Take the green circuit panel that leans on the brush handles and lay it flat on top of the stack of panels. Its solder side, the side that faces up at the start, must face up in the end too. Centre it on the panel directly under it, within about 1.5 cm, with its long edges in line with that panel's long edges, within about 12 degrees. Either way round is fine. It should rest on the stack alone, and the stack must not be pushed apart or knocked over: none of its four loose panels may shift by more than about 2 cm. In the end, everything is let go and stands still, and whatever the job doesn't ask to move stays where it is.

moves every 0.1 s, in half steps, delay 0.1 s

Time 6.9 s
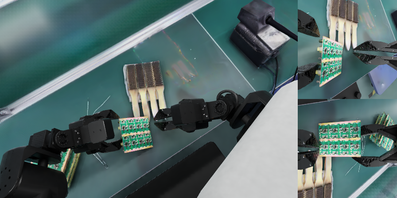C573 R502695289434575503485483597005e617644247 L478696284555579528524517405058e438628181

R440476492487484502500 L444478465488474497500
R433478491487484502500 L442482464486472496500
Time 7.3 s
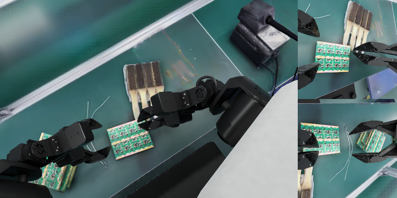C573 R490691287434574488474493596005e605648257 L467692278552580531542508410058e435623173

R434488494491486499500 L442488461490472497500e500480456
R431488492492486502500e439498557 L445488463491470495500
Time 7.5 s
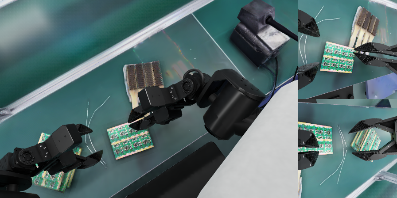C573 R483690286435573481469496595005e599649262 L461691274550580533551504414058e434621168

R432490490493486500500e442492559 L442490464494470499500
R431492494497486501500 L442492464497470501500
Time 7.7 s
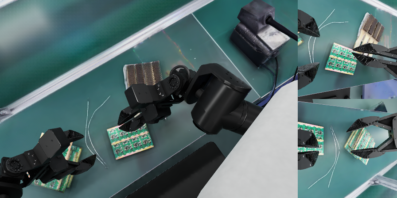C573 R476689285435572476464499593005e592648267 L456689271547580537560501420058e434618164

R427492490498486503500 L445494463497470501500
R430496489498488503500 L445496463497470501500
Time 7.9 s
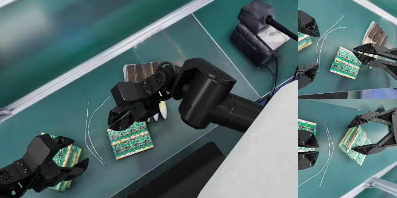C573 R469688284436572472460500592005e586648271 L451689268543580541569501427058e435615159

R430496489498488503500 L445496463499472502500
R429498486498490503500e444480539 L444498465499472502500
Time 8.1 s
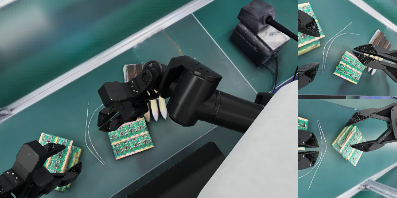C573 R462688283436571469456500590005e580647273 L445688264538580545576500435058e436613155

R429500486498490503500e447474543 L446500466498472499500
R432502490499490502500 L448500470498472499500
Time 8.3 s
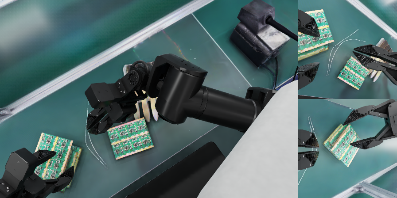C573 R454688281436569466453500588005e574645276 L440688261534581549582500443058e437612151

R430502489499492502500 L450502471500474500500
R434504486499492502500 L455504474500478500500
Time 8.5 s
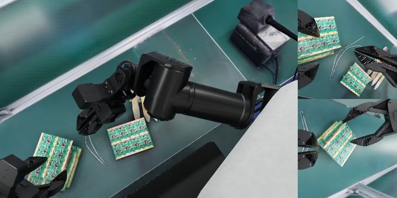C573 R447688280437569464450500587005e568642279 L435688258529581551587500451058e440612148

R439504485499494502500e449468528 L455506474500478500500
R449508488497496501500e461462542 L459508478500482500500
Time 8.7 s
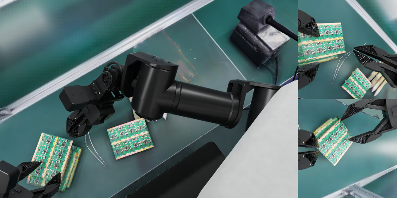C573 R440688278437568462448500585005e562640280 L430689256525581554590500457058e443613145

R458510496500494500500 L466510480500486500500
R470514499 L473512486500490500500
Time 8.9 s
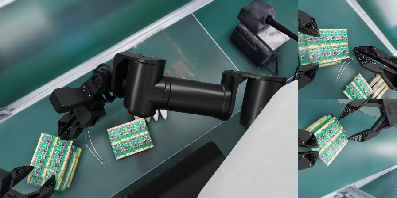C573 R435689277437567460447501585005e558636284 L426690254522581555593500463058e444613144

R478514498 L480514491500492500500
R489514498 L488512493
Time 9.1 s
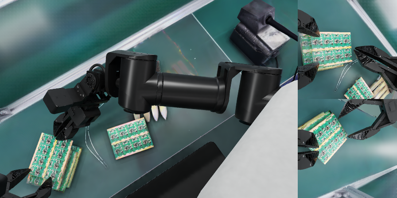C573 R432690277438567459446501584005e555633287 L424691253520581556594500466058e445614143

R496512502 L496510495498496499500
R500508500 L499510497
